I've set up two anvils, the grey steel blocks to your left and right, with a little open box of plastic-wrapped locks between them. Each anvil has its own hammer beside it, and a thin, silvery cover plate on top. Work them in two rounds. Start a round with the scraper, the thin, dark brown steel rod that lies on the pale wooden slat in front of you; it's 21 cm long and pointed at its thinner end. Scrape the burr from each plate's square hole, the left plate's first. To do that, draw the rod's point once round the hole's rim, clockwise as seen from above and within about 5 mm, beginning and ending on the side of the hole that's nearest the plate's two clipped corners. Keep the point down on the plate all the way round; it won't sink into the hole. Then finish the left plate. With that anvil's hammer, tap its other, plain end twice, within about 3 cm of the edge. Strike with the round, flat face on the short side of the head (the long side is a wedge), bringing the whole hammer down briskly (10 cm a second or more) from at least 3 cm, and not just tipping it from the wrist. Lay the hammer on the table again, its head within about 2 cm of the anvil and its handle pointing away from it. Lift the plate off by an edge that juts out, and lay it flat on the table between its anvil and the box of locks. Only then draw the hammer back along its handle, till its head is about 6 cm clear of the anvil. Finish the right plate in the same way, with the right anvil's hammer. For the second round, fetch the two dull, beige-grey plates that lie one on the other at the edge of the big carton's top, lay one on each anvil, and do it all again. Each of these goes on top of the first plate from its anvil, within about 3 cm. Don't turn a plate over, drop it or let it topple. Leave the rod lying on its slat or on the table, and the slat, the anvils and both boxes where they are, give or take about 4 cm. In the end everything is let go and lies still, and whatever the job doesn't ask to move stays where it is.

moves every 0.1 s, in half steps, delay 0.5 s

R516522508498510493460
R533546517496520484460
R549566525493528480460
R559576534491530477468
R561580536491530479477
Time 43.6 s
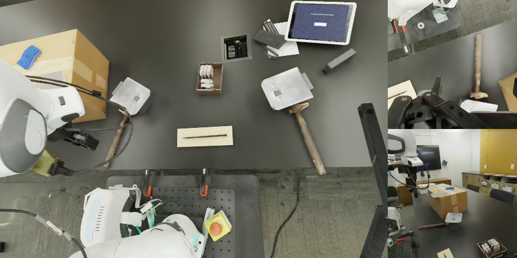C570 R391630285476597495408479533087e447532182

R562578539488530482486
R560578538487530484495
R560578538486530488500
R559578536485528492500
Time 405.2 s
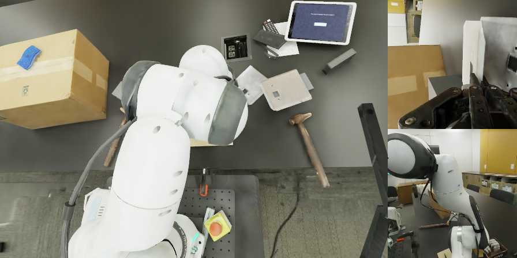C570 R435718364426535558529594480006e478583289

R496508517492506498495
R497504514492506500495
R499500512494506500495
R501500513494506500495
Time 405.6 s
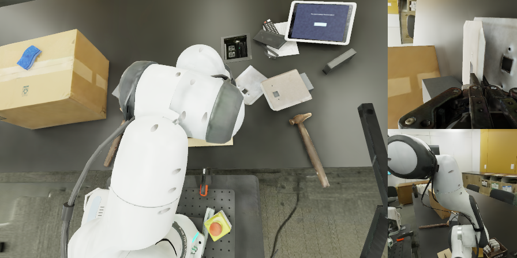C570 R434721364427538557532592478006e476583290

R501498513494506500495
R497498512494504500495
R496496507
R497496503
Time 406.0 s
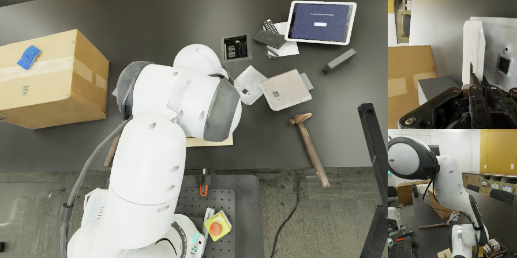C570 R434722365428540557532592477006e475583290

R502494500
R504494499
R505494497
R503494497
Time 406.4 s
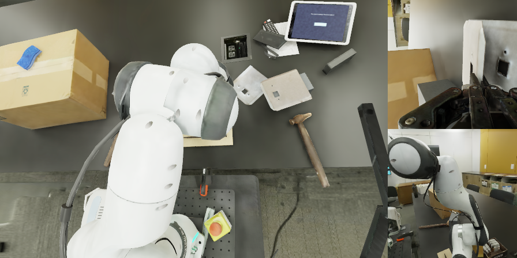C570 R434722366429541557532591474006e474583291

R500494498
R499494496
R499496496
R500498494
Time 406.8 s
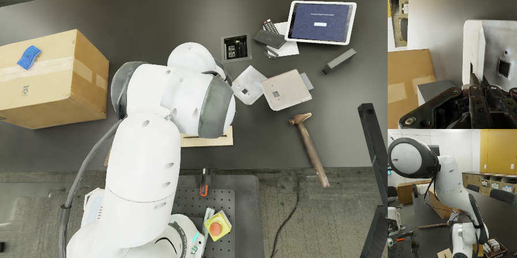C570 R434722366429541557532591474006e473583291

R499498496
R499498496
hold
hold
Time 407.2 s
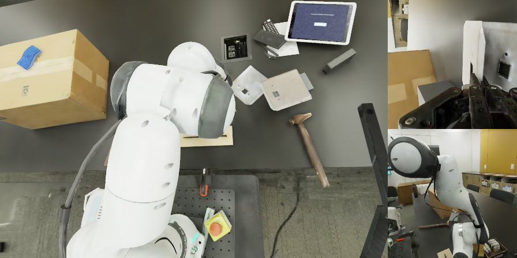C570 R434722367429541557532591474006e473583291

hold
hold
hold
hold
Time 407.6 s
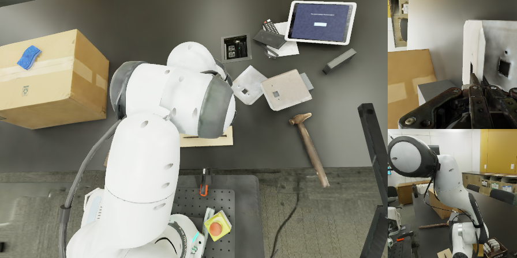C570 R434722366429541557532591474006e473583291

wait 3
R498500501502500500529
R498500500502500500529
R500500500502500500527
R500502500502500499518
R500502500502500499509
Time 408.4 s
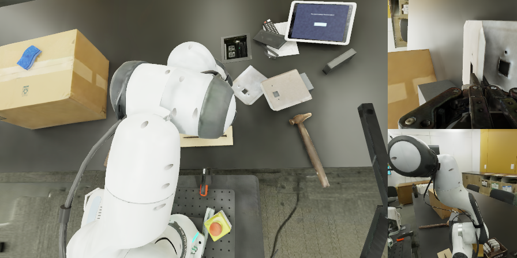C570 R434722366429541557532591473006e473583291

hold
hold
hold
hold
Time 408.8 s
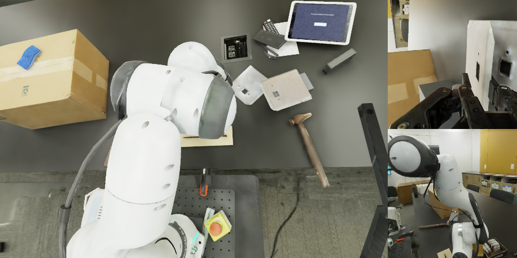C570 R434721366429541557531591474034e473583291

hold
hold
hold
hold
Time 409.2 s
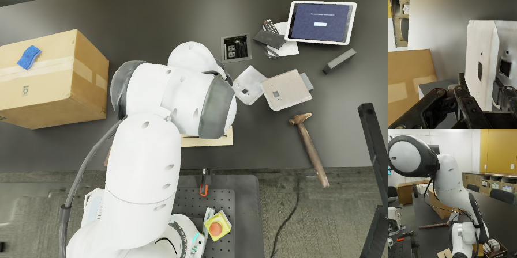C570 R434722366429541557532591474034e473583291

hold
hold
hold
hold
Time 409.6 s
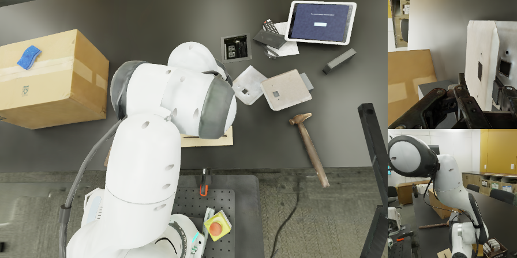C570 R434722366429541557532591474034e473583291

R500512498495498495500
R502524499490498489500
R505534497487498486500
R503542497484498481500
R502540500484500481500
R501538504484500483500
R502532507487500486500
R504530507486500488500
R514522502490502491500
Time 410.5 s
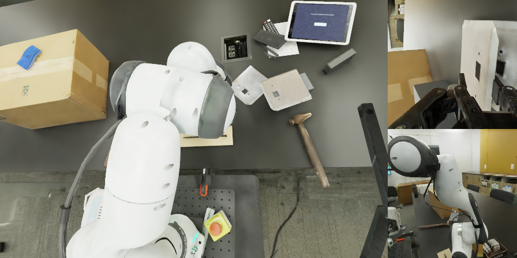C570 R435724365431546556536589472034e472583291

R524518496491502494500
R529514491493502496500
R533510486493502496500
R532500481492500498500
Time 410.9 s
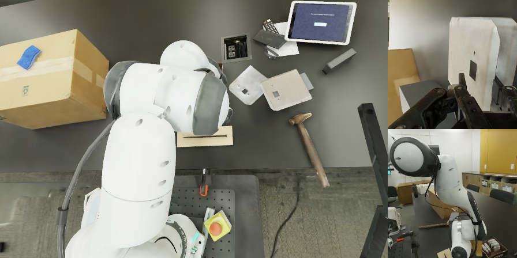C570 R434728364434552553542585469034e470583292

R531492477494500500500
R524464479
R517436482496496501500
R511416482501484496540
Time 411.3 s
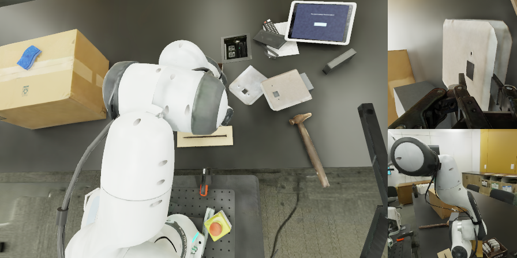C570 R437729363435554553543584467034e470582292

R504404483506472493540
R497414481509462490540
R491428477511456488531
R482444473512452486522
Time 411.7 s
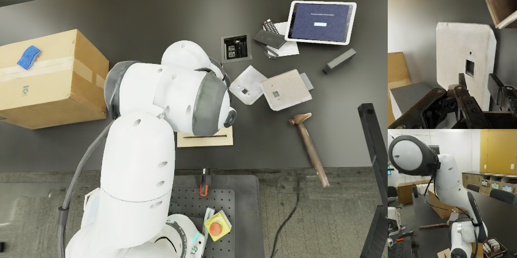C570 R441727362436556553545583467035e470579290

R474456471512450485514
R467462469513448483505
R463464468515446481500
R460464469515446481500
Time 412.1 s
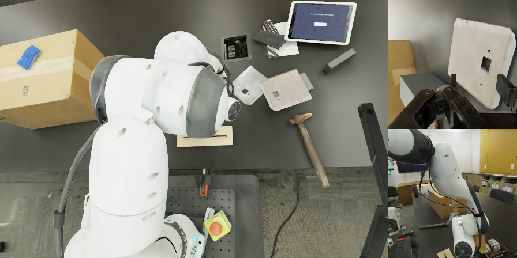C570 R441716361431556546553582481067e469572288

R458464469513446481500
R459464467513446481500
R457464466513446481500
R457466466513446481500
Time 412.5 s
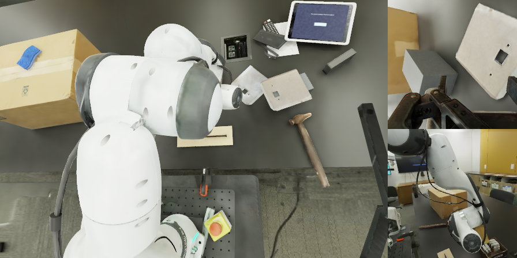C570 R436710358425558533562579502076e466567286

R455468466513446481500
R455472466513448481500
R456474464515448481500
R458476464515448481500
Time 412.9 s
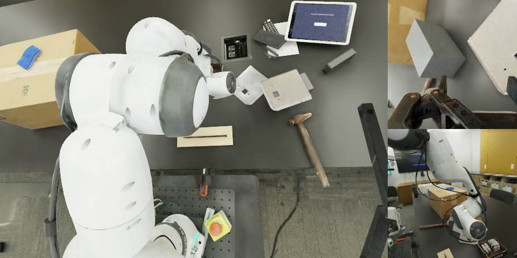C570 R430707356424562520565573522076e462564285

R459478467516448479500
R458480469516448477500
R460482471516448477500
R459484473518448478500
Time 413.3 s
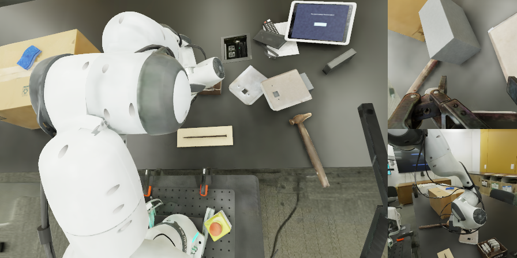C570 R420703351426567504560564547076e456560284

R461488476519448476500
R461490476521450476500
R460492477521450476500
R458494479522450479500
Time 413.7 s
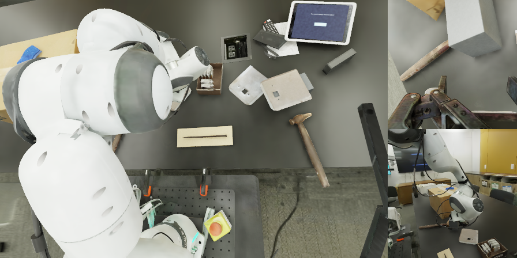C570 R411700347431571490549556567076e449557283

R457494481522450479500
R457496481521450481500
R457496483523450481500
R454498484523450481500
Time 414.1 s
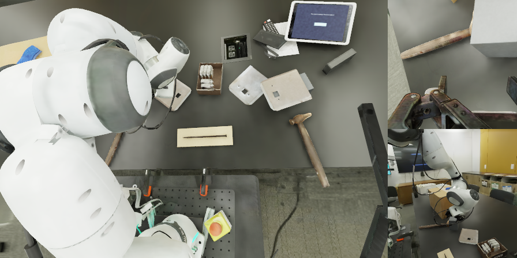C570 R403698343439577481535548581076e444555281

R454500486525450482500
R453502488525448484500
R453502488525448484500
R453504490526450486500
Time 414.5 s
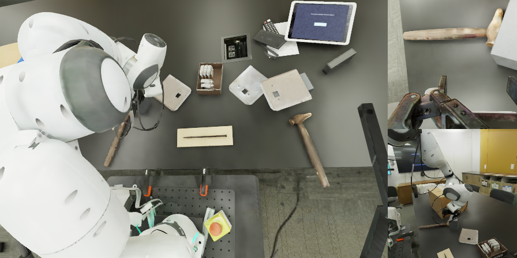C570 R395698340450583474515538591076e437554279

R452506494526450486500
R452510494526450486500
R452514494526450486500
R452520496528450489500
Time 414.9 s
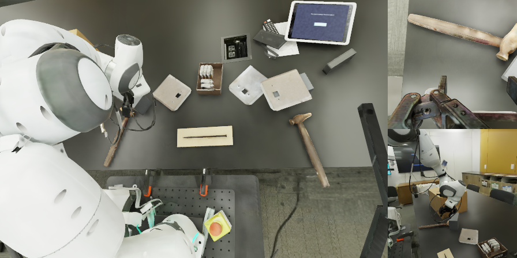C570 R386699336462588471493528596076e431553278

R452524496528448489500
R455532499527448490500
R454536501527448490500
R458542504527448490500
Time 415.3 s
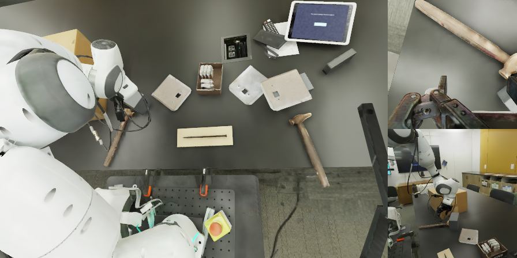C570 R376700332475593473466517593076e424553275

R457546506527448490500
R461550507527448490500
R465552510527448492500
R472556513525448492500
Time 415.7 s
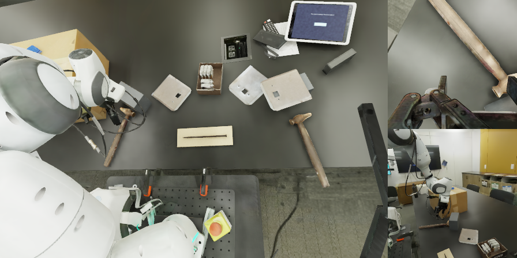C570 R369704329484596478444509582076e418555274

R475558516525448492500
R480566522525450492500
R481572524527450492500
R483580527522460493500
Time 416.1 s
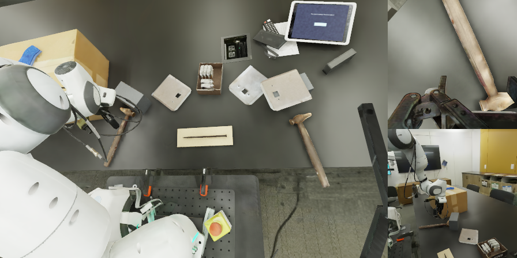C570 R363710327492599485424504565076e412558273

R485580527518472494500
R484566529513482497500
R486558531511488499500
R485548533511492499500
